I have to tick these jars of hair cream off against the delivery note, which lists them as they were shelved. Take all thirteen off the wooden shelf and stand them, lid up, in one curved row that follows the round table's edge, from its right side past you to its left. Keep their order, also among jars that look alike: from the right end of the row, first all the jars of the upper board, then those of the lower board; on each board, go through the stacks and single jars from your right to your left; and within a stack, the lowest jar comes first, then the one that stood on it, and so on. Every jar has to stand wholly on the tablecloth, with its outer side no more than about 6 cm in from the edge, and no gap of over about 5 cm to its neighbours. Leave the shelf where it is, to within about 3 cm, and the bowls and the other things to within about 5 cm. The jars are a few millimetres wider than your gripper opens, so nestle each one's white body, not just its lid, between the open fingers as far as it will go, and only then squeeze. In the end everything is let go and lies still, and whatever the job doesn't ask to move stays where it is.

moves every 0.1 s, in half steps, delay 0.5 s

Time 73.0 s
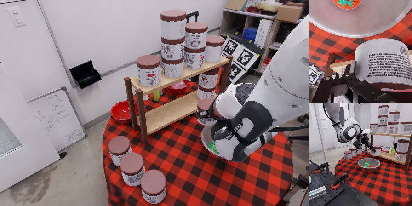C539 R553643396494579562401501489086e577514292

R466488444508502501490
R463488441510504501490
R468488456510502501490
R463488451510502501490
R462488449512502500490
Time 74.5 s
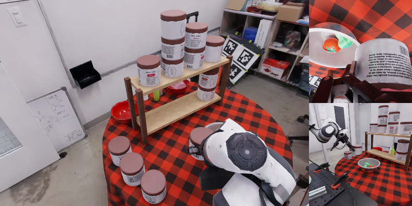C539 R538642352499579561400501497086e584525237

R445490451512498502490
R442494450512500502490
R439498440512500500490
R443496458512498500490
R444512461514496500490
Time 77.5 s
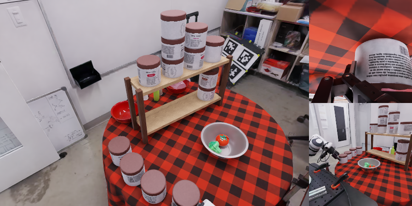C539 R521671320503574567400501503086e593560215

hold
R501498496
R503498495
R503498495
R503498495
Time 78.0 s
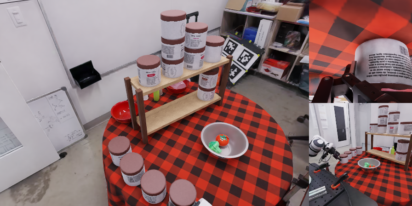C539 R518673322501573568400501501086e591561217

R503498495
R503498495
R503498495
R504498497
R504498497
R506498499
R506498501
R506498501
R504498501
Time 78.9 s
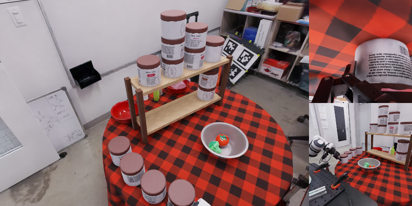C539 R518673321501573568400501500086e591562217

R504498501
hold
hold
hold
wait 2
R500498498498500500514
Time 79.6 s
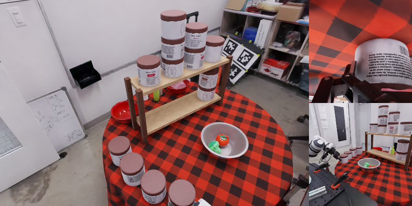C539 R518673322501573568400501500086e591562217

hold
R499498496
R499500496
R499504494
R501506496
R501498482
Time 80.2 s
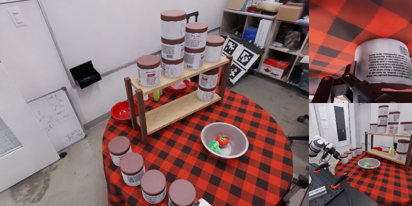C539 R518672322501573568400501500088e592561217

R501488465
R501456453e529458480
R503424449e541438474
R507388452
R510366454
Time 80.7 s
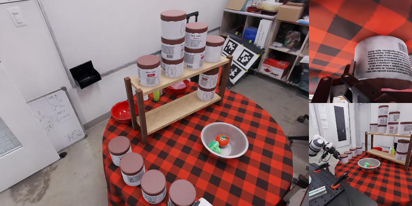C539 R518672321501573568400500501088e593559216

R519372479496504499500
R529388502494504499500
R538424539490500497500
R542452567487498494500e474402546
R538468581485494496500e455402565
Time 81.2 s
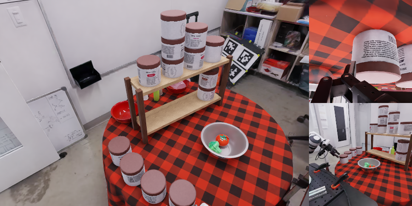C539 R516658314499573569400500498088e598552213

R521482562486494498500
R517488560484494498500
R512492559482492501500
R516494568482490501500
R510496555484492500500
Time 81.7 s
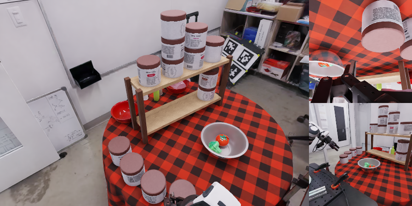C539 R523643320500575566400500499088e601538214

R510494559484492500500
R509492561484492502500
R512492571482490503500
R508494557484492502500
R509490561484492502500
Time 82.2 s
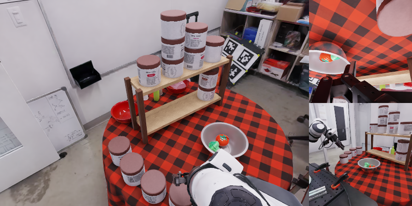C539 R529640334500579561400502497088e594527225

R507488566486490504500
R513486575486490502500
R508490559488490502500
R511488565488492504500
R512486567488490504500
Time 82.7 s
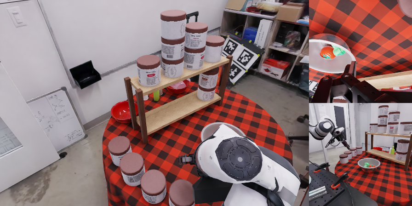C539 R534639348499584555400502495088e587516242

R517486576490490503500
R511486563492490503500
R514486569492490503500
R514484571492490503500
R517484580492490501500
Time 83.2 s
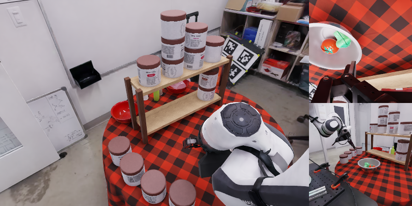C539 R539638360498587550400502492088e584509257

R510486569494492503500
R511484575496490503500
R511484579498490502500
R516484587498490502500
R512486573498492500500
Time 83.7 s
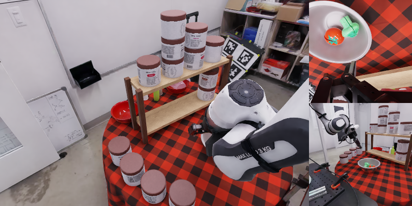C539 R545636372496589546401502488088e585503273

R515486577500490500500
R517484580500490500500
R523486588502488502500
R519488574502492502500
R523488579502492502500
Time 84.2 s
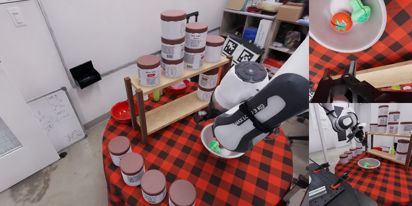C539 R551634385494590543401501485088e589499287

R526488581504490499500
R529488589504488499500
R523492574504490499500
R527492577506492501500
R529492579508492501500
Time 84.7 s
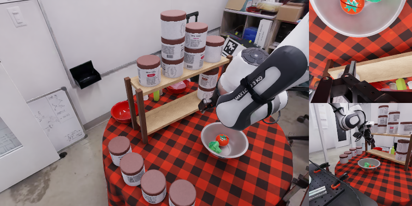C539 R557631398492590543402500482088e594498299

R534492586508490501500
R528496571506492499500
R529498577508492501500
R528500581510490503500
R529502589512490502500
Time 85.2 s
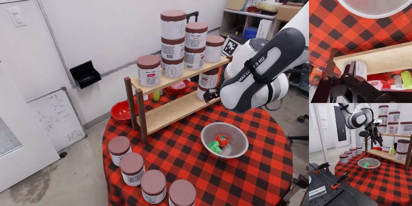C539 R563628411489588546403500478088e600497308

R527508575510492501500
R521516576512494500500
R508524570514494502500
R501532566514494502500
R501540563514496502500
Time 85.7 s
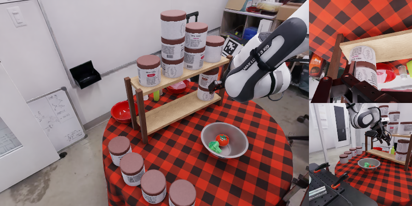C539 R569625424485585551404499473088e606497318

R502542554510498501500
R497544547510498501500
R491544540510498501500
R489544536510498503500
R489544534510498503500
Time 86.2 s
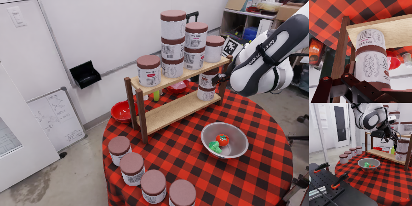C539 R573623435482579558404500471088e612500326

R491544536508500503500
R493544535508500503500
R492542529506500501500
R493540523
R495538519
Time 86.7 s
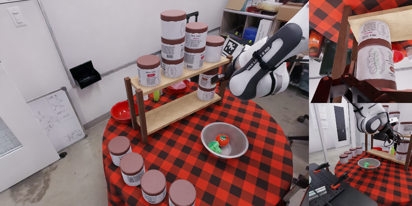C539 R573624439480575563405500470088e611504330

R494534517
R496534515
R498532512
R499524508
R499514506
